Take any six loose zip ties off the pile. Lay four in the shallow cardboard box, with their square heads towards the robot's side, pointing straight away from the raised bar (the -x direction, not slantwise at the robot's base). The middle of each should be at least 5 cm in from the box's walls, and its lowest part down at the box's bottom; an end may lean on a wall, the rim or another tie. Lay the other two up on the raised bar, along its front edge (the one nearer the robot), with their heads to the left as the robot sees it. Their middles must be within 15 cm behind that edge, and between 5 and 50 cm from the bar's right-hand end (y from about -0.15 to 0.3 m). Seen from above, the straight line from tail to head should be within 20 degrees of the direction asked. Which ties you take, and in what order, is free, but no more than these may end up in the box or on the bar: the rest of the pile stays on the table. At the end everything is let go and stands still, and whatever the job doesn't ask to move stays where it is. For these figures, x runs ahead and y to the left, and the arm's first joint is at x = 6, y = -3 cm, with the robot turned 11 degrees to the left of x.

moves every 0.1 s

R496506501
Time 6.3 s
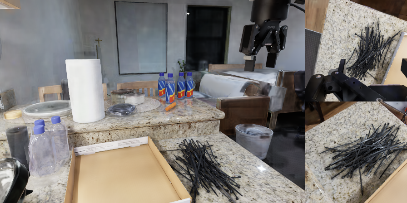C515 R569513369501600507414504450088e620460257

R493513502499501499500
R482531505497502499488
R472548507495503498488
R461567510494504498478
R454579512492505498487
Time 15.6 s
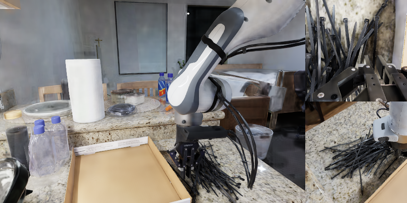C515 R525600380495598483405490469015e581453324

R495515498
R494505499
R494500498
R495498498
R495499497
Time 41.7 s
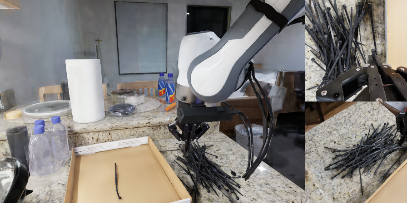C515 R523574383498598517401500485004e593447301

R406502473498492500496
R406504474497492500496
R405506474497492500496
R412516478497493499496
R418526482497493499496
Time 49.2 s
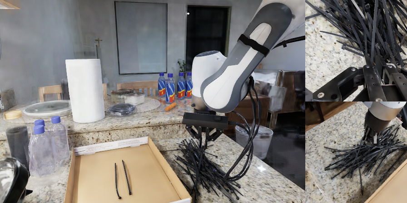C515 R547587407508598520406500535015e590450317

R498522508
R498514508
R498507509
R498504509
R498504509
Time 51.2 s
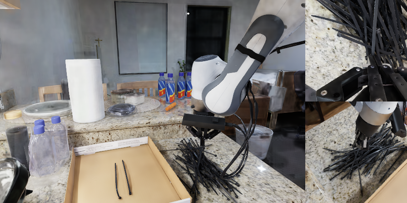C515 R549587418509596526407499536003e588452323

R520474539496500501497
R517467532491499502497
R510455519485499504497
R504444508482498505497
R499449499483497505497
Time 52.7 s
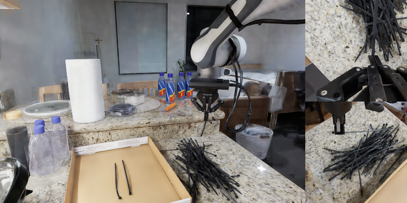C515 R555566428502600505407500536003e591451322

R500497498
hold
hold
R500502500
R500502500
R500502500
R500502500
R500502500
R500502500
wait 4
R498500505500496500497
R496499508500491499497
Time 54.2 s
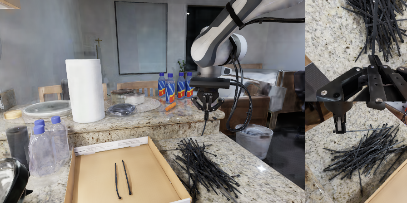C515 R555565427502600505406500534003e591451322

R491497519500477498497
R486494530500465497497
R481492543500451496497
R478491551500441494497
R477490557501435493497
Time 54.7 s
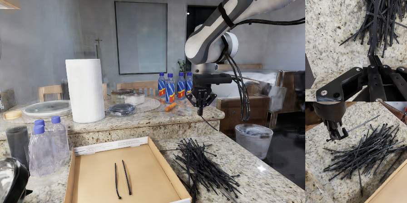C515 R549562437501600507402503482003e589454328

R476491561502432492497
R476491562503431493497
R476491562503431493497
R477491562504431494497
R477490563505430494497
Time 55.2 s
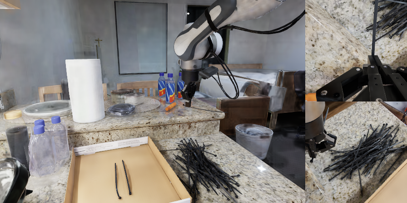C515 R540558455499599513452511413003e586461341

R477493561505433495497
R477496560505436496497
R480507552505447498497
R482517546504457499497
R487533536502473499497
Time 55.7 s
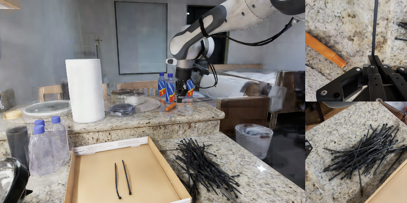C515 R532559472491598515520517403003e586471353

R490545528502485499497
R492542521501493499497
R493534518502496499497
R495518515503498499497
R496506513503498499497
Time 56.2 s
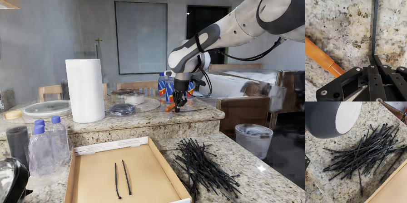C515 R531573475490599512528515405003e585479361

R497499511503499499514
R497497510503499499512
R498497508503499499511
R498497507503499499500
R498498505
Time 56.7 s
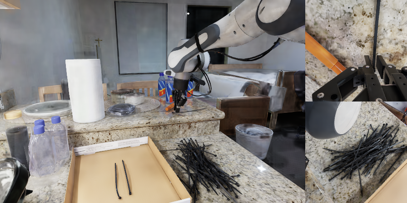C515 R530571477490598514528516406015e585479361

R499499505
R499500505
R499500505
R499500505
R499500505
R499500504
R499501503
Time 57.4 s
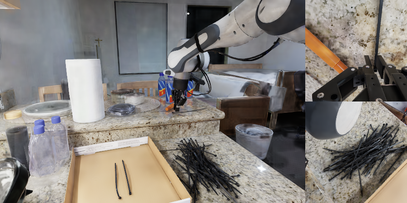C515 R530571478490598515529518406015e585480361

R500501502
hold
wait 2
R501494499
R502488498
R505475491499505499500
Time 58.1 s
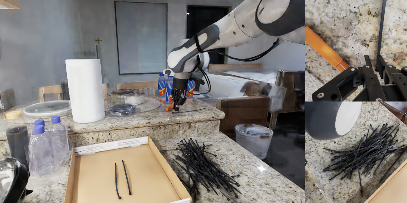C515 R530570479490598516529519406015e584479361

R508463483499509499500
R514464467497522497500
R520469453495533495500
R526482436492547494500
R531493424491557493500
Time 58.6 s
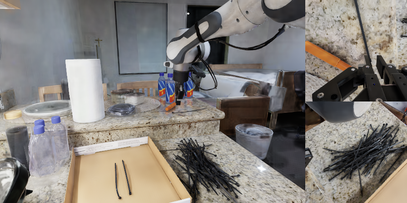C515 R532561471497599516496516401015e583472354

R534503421490563493500
R535510421489566493500
R534518427489567495500
R531524432489566497500
R526531439489565500500
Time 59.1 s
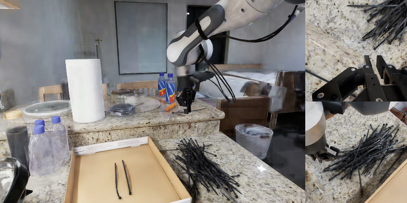C515 R541567450509600501426508433015e582465346

R522536443489565501500
R518537450490560502500
R515537456491555503500
R510528466493543503500
R506521474495532503500
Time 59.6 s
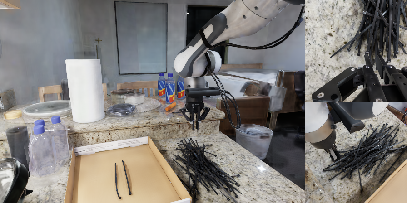C515 R547582438503599486400502494015e583465345

R502510481497520502500
R500504485498512502500
R499500488499507502500
R499498489499505502500
R499498489499504502500
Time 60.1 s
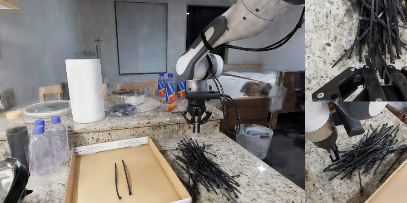C515 R547584436500599485400501505015e583465345

R500498489499503501500
R500497490
R501496492
R500496494
R500498497
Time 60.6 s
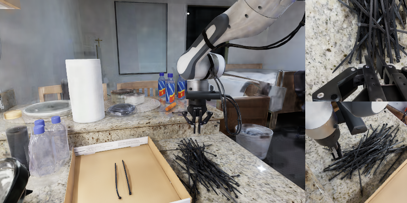C515 R547583434499599484400500507015e583463344

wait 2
R500501502
R500501502
R500501502
R499501502
R499501502
R499501502
R499501502
R500501502
R500501502
R500501502
R500501502
R500501502
R500501502
R499507501
R499512500
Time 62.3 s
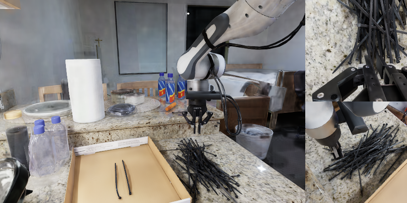C515 R547584434499599484400500507015e583463344

R499522497
R498530495
R499529494
R499525493
R500514494
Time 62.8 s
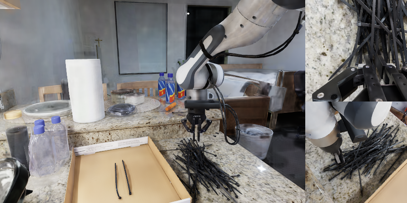C515 R546593433500599484400501507015e582466347

R500505494
R500500495
R500498495
R500498494
R500498494
R500498494500500501485
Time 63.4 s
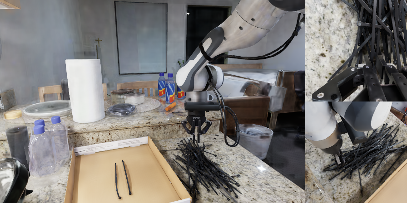C515 R546595433500599484400501507014e581467348

R500498495500500501485
R500497495500500501488
R500497496
R500497498
R499498499
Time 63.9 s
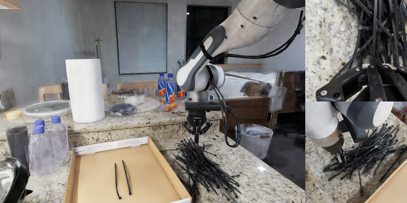C515 R547594432499599484400500508004e582466347

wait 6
R501501501
R501501501
R501499501
R500496501
R500493506502500500496
R500489511504500500496
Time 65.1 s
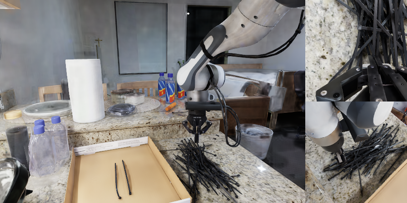C515 R546593432498599485400500507004e582466346

R500485517505500500496
R501482521505500499496
R502468518502500499496
R503455514500499498496
R504440509497499498496
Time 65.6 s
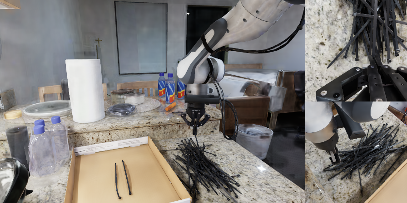C515 R545585438497599489400497508004e583464345

R505429505495499498496
R506438503495499498496
R506452502496499497496
R505473500497500497496
R505489500497500497496
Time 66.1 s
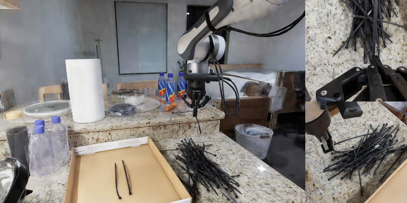C515 R545566439496599487400497507004e585461341

R505497499497500497496
R505499499498500497496
R505499500498500497496
R505499500498500497496
R505499501498500497496
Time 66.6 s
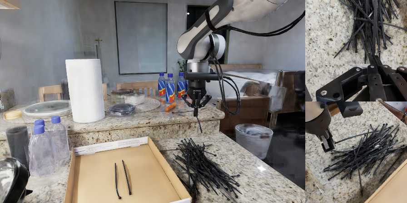C515 R546565439497599485400498507004e585461341

R503500503
R501501503
R499502503
R499502501
hold
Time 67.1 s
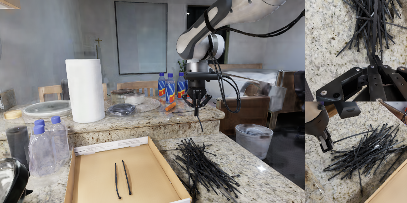C515 R547566439499599484400500506004e584462342

hold
hold
hold
hold
hold
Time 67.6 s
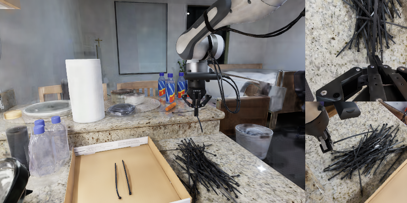C515 R547566440499599484400500507004e584462342

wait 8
R499498501501495500496
R498497504501490500496
R493494511501475498496
R489492518501463498496
R483490528501448496496
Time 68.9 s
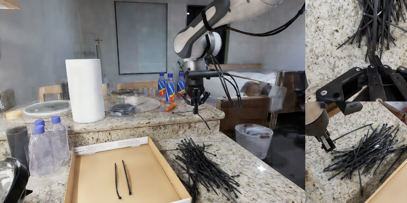C515 R546563441506599487401503484004e583463343

R479492536501438496496
R477494542502432496496
R477495544502429496496
R477495544503428496496
R477494545504428498496
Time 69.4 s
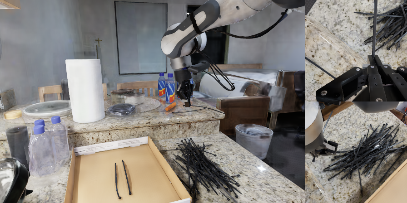C515 R539558453519598501447511416004e579467347

R477497545505431500496
R478500544505434501496
R484511539504445502496
R488520534504456502496
R494537528502471502496
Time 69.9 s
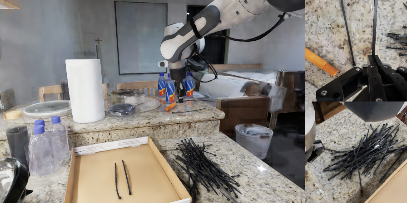C515 R534558466513597518514516402004e580469350

R497550522501483502496
R498548517501490502496
R497541513501494503496
R497525510501495503496
R497513508501496503496
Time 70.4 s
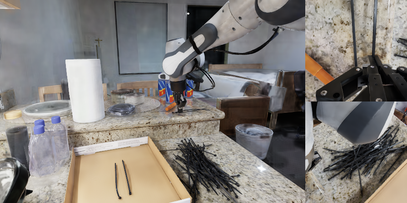C515 R534571469512597519522516404004e579474355

R497505506501497503514
R497503506501497503512
R497501506501497503510
R497500505501497503500
R497500504501498503500
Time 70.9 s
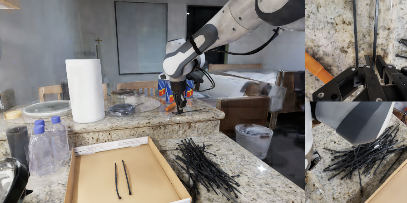C515 R534571470511597519523516404015e580474355

R497501503501498502500
R497501502
R497501502
R497501502
R498502502
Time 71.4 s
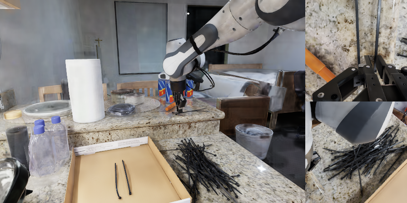C515 R534571471510597520524517405015e580474355

R500502501
R500503500
R500503499
R499503499
hold
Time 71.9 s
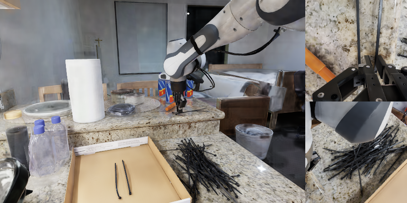C515 R534571471509597520525518405015e580474355

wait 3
R499493499
R499486497
R500472488499504501500
R502459478499507501500
R511462456496517501500
R520471436494526502500
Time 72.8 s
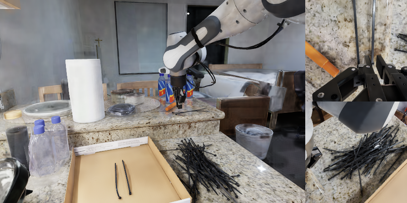C515 R533564467509598520518518403015e581470351

R529489416492535502500
R534502404492541503500
R538514398492544504500
R539520397493545504500
R537525401495546505500
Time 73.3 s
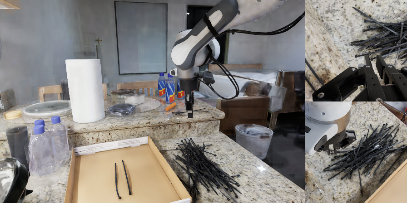C515 R542568437510599505470507405015e586458335

R534528404497546506500
R529530414498543506500
R526530422499540506500
R519523442500531505500
R514516459501523504500
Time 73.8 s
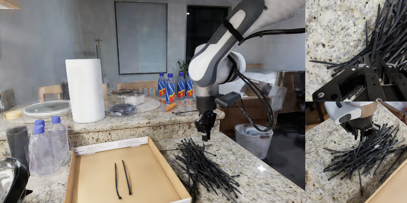C515 R551582410504600497430501428015e590451322

R507505477501515503500
R503497488501509502500
R500493495501506502500
R499492498501504501500
R499492499501504501500
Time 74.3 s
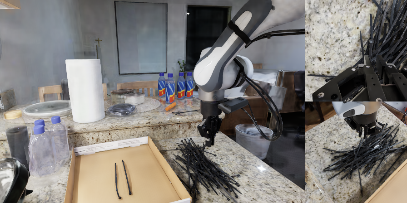C515 R553584406503600497425500434015e591450319

R499493498501504501500
R499494498501503501500
R498496498
R499498498
hold
